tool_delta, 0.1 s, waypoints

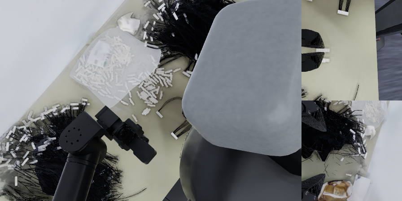R 256 693 515, -54 83 16, 29 0 96, 92. L -27 906 -9, 31 91 -28, -67 0 -74, 6. Camera 937, 0 99 17, 100 0 0

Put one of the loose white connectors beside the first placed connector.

L501501513496500508494
